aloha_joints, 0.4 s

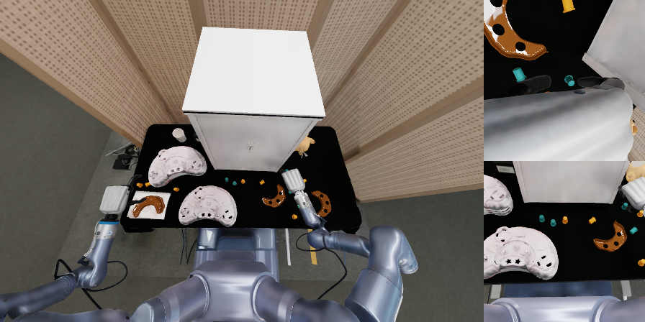R joints 35 -80 2 -95 -64 71 -50, 428 -271 152, 29 2 -96, 89 36 27, 35, tips 5 99 113, -7 130 139, -14 88 86, -30 82 72, -47 87 67. L joints -5 -62 -1 -93 86 87 1, 348 421 245, 47 -33 -82, 88 13 45, 94, tips -15 83 138, -11 163 139, 8 84 88, 24 83 75, 41 91 65. Camera 222 -24 901, 37 -1 -93, 0 -100 2
[-0.088, -1.074, -0.019, -1.618, 1.509, 1.513, 0.025, 1.00, -0.015, 0.083, 0.138, -0.011, 0.163, 0.139, 0.008, 0.084, 0.088, 0.024, 0.083, 0.075, 0.041, 0.091, 0.065, 0.603, -1.389, 0.040, -1.663, -1.111, 1.240, -0.874, 0.36, 0.005, 0.099, 0.113, -0.007, 0.130, 0.139, -0.014, 0.088, 0.086, -0.030, 0.082, 0.072, -0.047, 0.087, 0.067]

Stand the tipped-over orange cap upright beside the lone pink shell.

[-0.088, -1.074, -0.019, -1.618, 1.509, 1.513, 0.025, 1.00, -0.015, 0.083, 0.138, -0.011, 0.163, 0.139, 0.008, 0.084, 0.088, 0.024, 0.083, 0.075, 0.041, 0.091, 0.065, 0.743, -1.483, 0.055, -1.643, -0.925, 1.160, -1.107, 0.35, 0.005, 0.099, 0.113, -0.007, 0.130, 0.139, -0.014, 0.088, 0.086, -0.030, 0.082, 0.072, -0.047, 0.087, 0.067]
